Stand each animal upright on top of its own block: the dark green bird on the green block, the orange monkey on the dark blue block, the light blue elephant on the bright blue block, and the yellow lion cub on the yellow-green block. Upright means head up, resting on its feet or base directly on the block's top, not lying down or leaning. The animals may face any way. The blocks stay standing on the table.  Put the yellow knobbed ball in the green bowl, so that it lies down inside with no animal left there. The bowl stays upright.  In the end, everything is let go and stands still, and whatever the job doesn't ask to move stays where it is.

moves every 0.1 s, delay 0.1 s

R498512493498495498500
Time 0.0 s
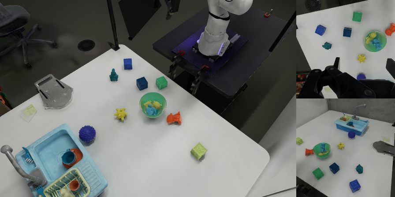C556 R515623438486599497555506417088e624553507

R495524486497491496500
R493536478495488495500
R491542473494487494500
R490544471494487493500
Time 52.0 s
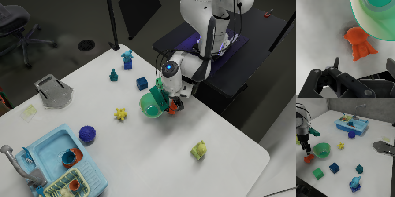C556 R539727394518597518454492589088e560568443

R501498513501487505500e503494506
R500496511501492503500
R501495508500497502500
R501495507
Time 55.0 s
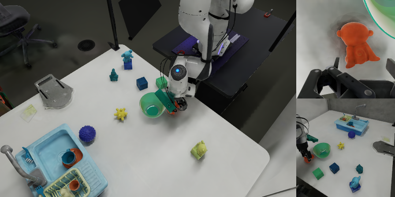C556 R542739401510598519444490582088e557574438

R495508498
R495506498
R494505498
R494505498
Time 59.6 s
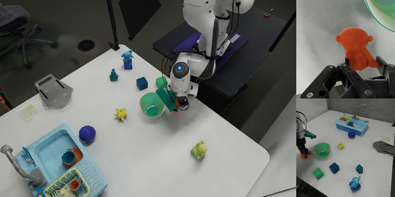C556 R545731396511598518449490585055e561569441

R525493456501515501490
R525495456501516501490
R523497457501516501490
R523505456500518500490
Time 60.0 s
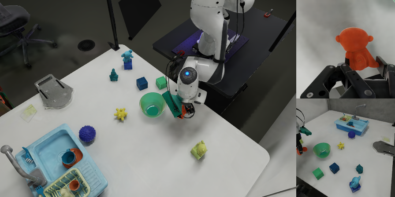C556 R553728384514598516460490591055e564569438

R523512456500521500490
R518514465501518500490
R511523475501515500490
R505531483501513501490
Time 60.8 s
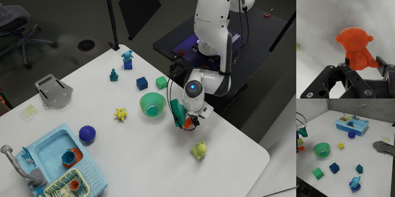C556 R562736372519597514482490598055e564577430

R493518492499503503490
R492512492499502503490
R492509493499502503534
R492507494499501503534
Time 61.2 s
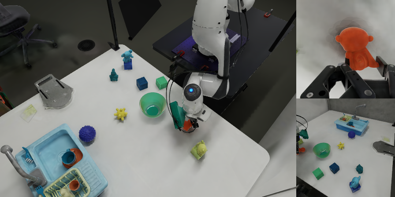C556 R563739372520597513484490598055e563581428

R493507495499501503534
R493507495499501503527
R494506496499501503518
R496505498499501502510
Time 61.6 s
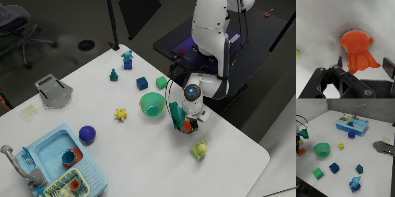C556 R562740371519597513485490598082e563581427

R498503499
hold
hold
hold
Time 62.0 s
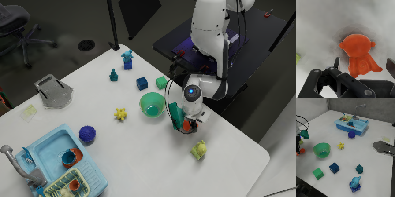C556 R561741370518598512486491599088e562582427

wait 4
R499487500
R498476499
R495469498501497494500
R493465499502494488500
R487468498503490481500
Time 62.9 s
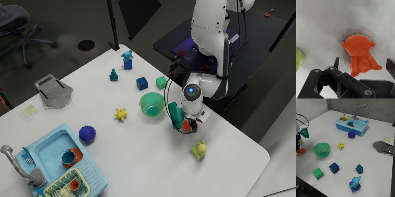C556 R560738369518598512485491598088e562581429

R482474494502489476500
R480482490501489474500
R483490485500490474500
R490498483499491477500
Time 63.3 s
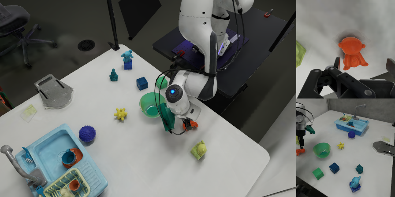C556 R551730369532593519473490596088e554581434

R496502482499492478500
R500504483499493479500
R502502484499494481500
R502501484498495482500
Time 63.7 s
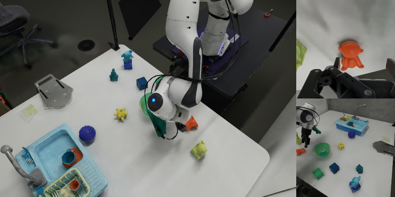C556 R546730367544586524465493593088e547590433

R503499486498496484500
R505500487498495482500
R507501489498494480500
R507503489498493478500
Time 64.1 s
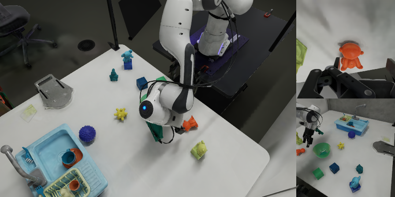C556 R544731366552581528460495591088e543598432

R508502488497495482500e484542499
R508500488497498486500e487531501
R507498490497499490500
R505495493497498493500
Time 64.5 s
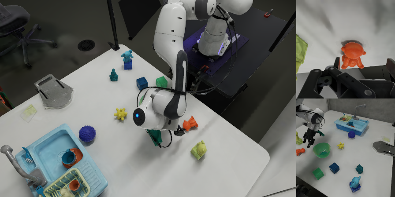C556 R545733365560574530456499590088e540607431

R505494495497498494500
R506493496498497494500
R504495497498498495500
R503498498499499497500
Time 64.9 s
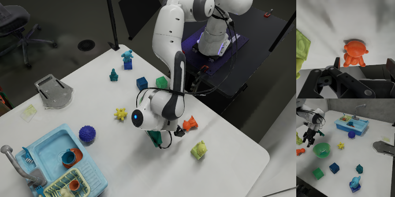C556 R546732364562573529455502589088e539609431

hold
hold
hold
hold
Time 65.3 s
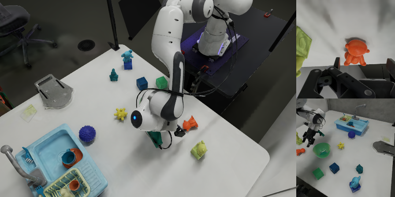C556 R546732363563572529455504589088e539610431

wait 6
R511504505500498500500
R521509510501496501500
R527517514501496501500
R529524515500497502500
R523525514499498502500e496500504
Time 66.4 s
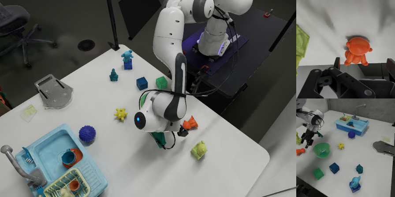C556 R551734365564570531453503588088e539610431

R518523513e494501506
R512519511
R508515509
R506512507500500503500
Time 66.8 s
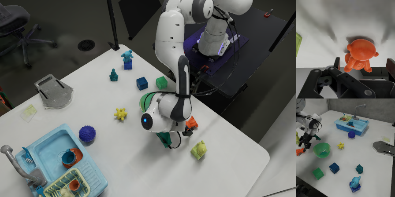C556 R557740368564570532451504587088e539611431

R504510506500500503500
R503508504500500504500e494501506
R502507503500500504500e494500506
R501506503500501503500
